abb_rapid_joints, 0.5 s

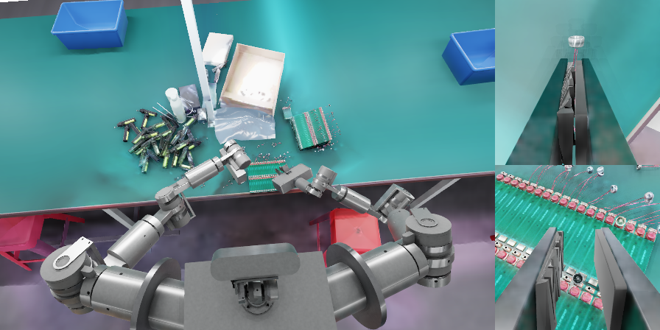R joints 133 -60 -139 -99 18 71 38, 529 -165 75, 69 35 -63, 45 -89 -1, 17. L joints 25 103 -20 -30 -52 87 3, 527 54 40, 0 0 -100, -89 -46 0, 1. Camera -105 10 1381, 46 -2 -89, -8 -100 -2
T_ROB_R: MoveAbsJ [133.1,-59.8,-139.0,-98.9,18.4,71.0,37.7], vmax, fine, tool0;
T_ROB_R: g_MoveTo 17.1;
T_ROB_L: MoveAbsJ [25.3,103.3,-19.6,-30.2,-52.0,87.2,3.1], vmax, fine, tool0;
T_ROB_L: g_MoveTo 0.9;

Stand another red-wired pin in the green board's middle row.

T_ROB_R: g_MoveTo 17.7;
T_ROB_L: MoveAbsJ [24.1,102.6,-20.5,-33.3,-52.1,90.0,1.8], vmax, fine, tool0;
T_ROB_L: g_MoveTo 0.0;
